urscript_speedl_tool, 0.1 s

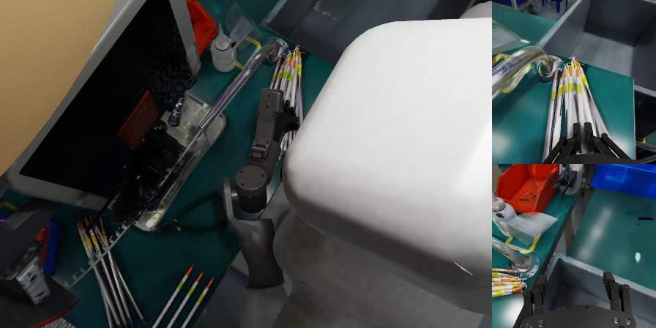R 177 712 538, -82 56 15, 17 -3 99, 72. L 87 837 291, 31 47 83, 95 -21 -23, 6. Camera 871, 0 98 18, 100 0 0

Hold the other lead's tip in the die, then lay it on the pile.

speedl(in_tool([0.000, 0.000, 0.000, 0.00, 0.00, 0.00]), a=5) # right
rq_move(0) # right
speedl(in_tool([-0.019, -0.006, 0.011, 0.00, 0.00, 0.00]), a=5) # left
rq_move(255) # left
